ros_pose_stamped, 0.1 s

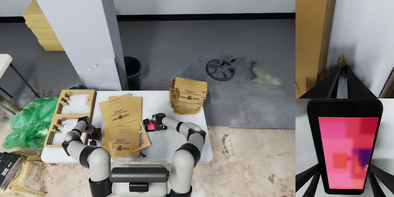R 445 -97 31, 0 1 -100, 99 14 0, 80. L 352 354 14, -13 -13 -98, -16 98 -11, 13. Camera -81 -35 1260, 53 1 -85, -1 -100 -1
right_pose: {position: {x: 0.4452, y: -0.0970, z: 0.0312}, orientation: {x: -0.657, y: -0.754, z: -0.005, w: 0.005}}
right_gripper: {position: 0.0801}
left_pose: {position: {x: 0.3524, y: 0.3544, z: 0.0138}, orientation: {x: 0.077, y: -0.993, z: 0.059, w: 0.073}}
left_gripper: {position: 0.0131}

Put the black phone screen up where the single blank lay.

right_pose: {position: {x: 0.4505, y: -0.1046, z: 0.0537}, orientation: {x: -0.656, y: -0.755, z: 0.001, w: 0.001}}
right_gripper: {position: 0.0698}
left_pose: {position: {x: 0.3570, y: 0.3596, z: 0.0397}, orientation: {x: 0.077, y: -0.993, z: 0.057, w: 0.068}}
left_gripper: {position: 0.0021}
